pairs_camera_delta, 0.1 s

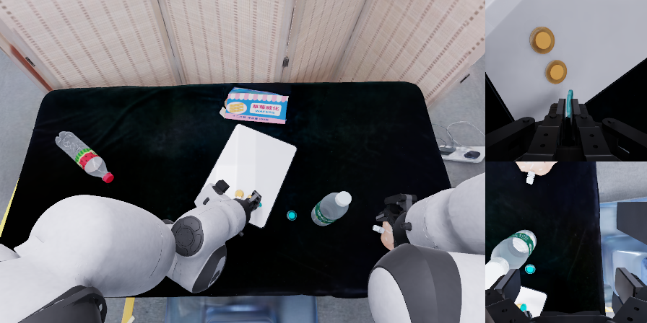R 260 151 519, 1 38 93, -10 92 -38, 85. L 30 126 809, 40 -3 92, 61 -74 -29, 6. Camera 863, -1 -39 -92

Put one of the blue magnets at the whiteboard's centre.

L: position x=-8 y=-46 z=+21 rotation rx=+0.6 ry=+1.5 rz=-1.1 grip=-5
